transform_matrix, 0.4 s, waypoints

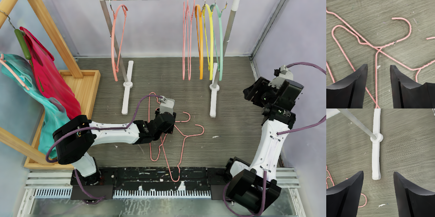R 291 -377 258, 88 2 -47, -16 -93 -34, 49. L 242 -36 91, 74 -36 -57, -38 -92 10, 36. Camera -169 -21 941, 49 1 -87, 0 -100 -1
right matrix: 0.438 -0.157 0.885 0.291 -0.378 -0.925 0.023 -0.377 0.815 -0.345 -0.465 0.258; gripper: 0.049
left matrix: 0.562 -0.378 0.736 0.242 -0.145 -0.921 -0.362 -0.036 0.814 0.097 -0.572 0.091; gripper: 0.036

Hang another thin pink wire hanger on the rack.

right matrix: 0.438 -0.157 0.885 0.291 -0.376 -0.926 0.022 -0.377 0.816 -0.343 -0.465 0.258; gripper: 0.050
left matrix: 0.546 -0.350 0.761 0.240 -0.159 -0.936 -0.315 -0.032 0.823 0.051 -0.566 0.067; gripper: 0.035
